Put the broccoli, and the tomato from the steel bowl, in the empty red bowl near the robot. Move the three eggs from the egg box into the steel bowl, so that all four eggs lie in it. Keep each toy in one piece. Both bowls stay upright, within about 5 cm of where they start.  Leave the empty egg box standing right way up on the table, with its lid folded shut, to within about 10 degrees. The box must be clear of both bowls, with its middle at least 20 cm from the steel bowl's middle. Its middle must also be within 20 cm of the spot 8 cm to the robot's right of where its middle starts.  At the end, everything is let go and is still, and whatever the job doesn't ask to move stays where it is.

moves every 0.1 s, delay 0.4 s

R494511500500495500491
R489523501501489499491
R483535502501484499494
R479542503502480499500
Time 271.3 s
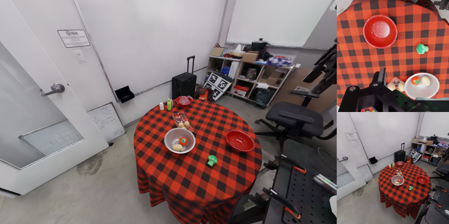C538 R603547326491599509439502421088e677478221

R482538504502482499500
R482539505502481498500
R482539506502480498500
R484535506502482499500
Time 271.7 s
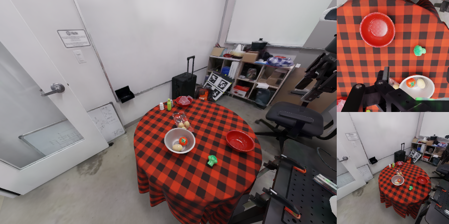C538 R600553326491599508446502416079e677477223

R483537505501481499500
R481539506502480499500
R483535506502482499500
R482538505502481498500
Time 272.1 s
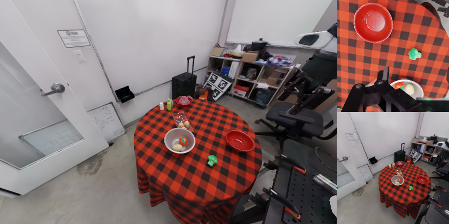C538 R593566326492599508464504407079e675472232

R481540506502480498500
R483536506501482499500
R482538506501481498500
R481540507502480498500
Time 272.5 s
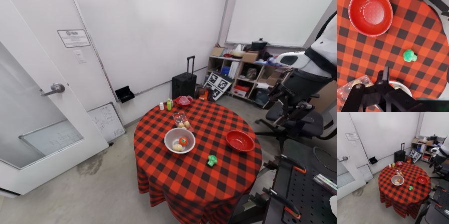C538 R589575326491599507479505402079e671467240

R483536507502482498500
R482539506502481498500
R480541507502480498500
R482536508502482499500
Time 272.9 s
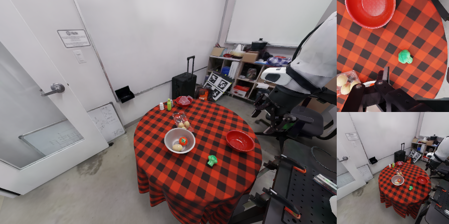C538 R583587326491599507500507400079e662462251

R480538509502481498500
R479540510502480498500
R480536510501482499500
R478539510501482498500
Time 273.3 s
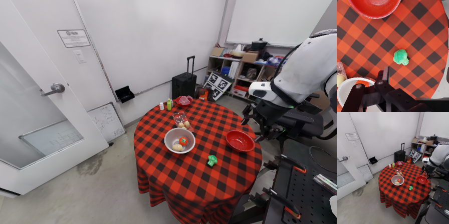C538 R578598325492599506518508402079e650460261

R477542511502481498500
R479537511502483499500
R479540511503482498500
R478542510503480498500
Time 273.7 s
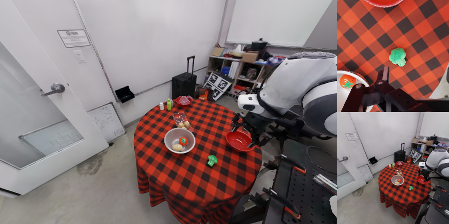C538 R574608325492600506534508406079e638460270

R479538509503482499500
R479538509502483499500
R481535510502485499500
R483531510502486499500
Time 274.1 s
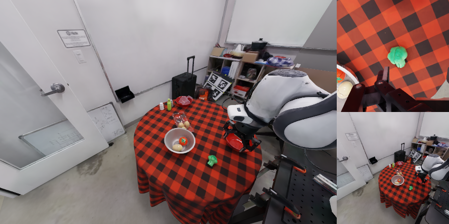C538 R569618326493600505550508414079e621463276

R484526509501488500500
R487519508501491501500
R489515508501493501500
R490512508501494501500
